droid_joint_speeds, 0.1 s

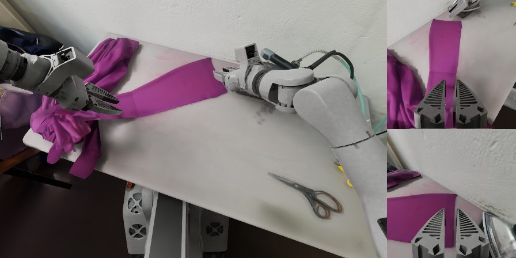R joints -54 -44 -21 -102 47 -48 0, 533 -196 54, 72 32 -62, 41 -91 0, 35. L joints -5 71 84 -117 -52 55 -33, 360 169 84, 18 -38 -91, -90 -43 0, 35. Base. Camera 75 -72 552, 39 -2 -92, -2 -100 2

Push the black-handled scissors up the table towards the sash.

[-0.06, -0.06, 0.09, -0.10, 0.06, -0.02, -0.01, 0.69, -0.02, 0.02, 0.00, -0.04, -0.02, 0.02, -0.02, 0.70, 0.000, 0.000, 0.00]
